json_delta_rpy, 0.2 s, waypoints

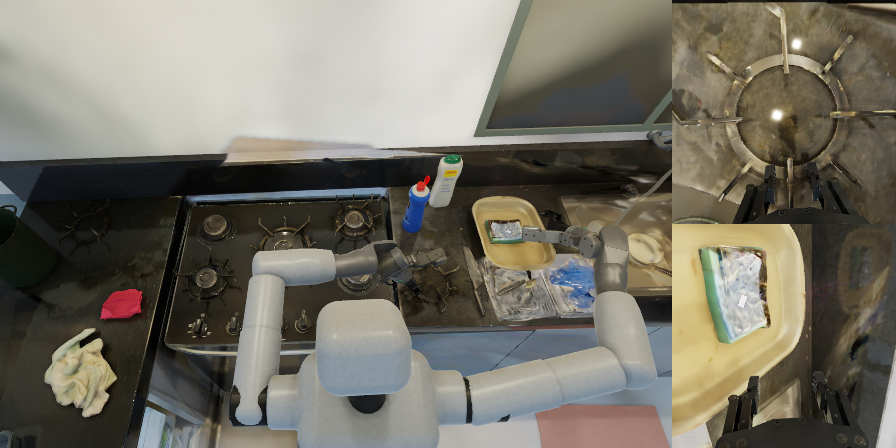R 542 -586 153, 73 8 -68, 69 -1 73, 51. L 400 -191 31, 16 -41 -90, -93 -36 0, 31. Camera -156 37 1229, 55 2 -83, -1 -100 -2

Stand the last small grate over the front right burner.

{"right": {"position": {"x": 0.1, "y": 0.0, "z": 0.0}}, "left": {"position": {"x": 0.1, "y": -0.1, "z": -8.4}, "rotation": {"roll": 0.0, "pitch": 0.2, "yaw": 0.1}, "grip": 0.44}}
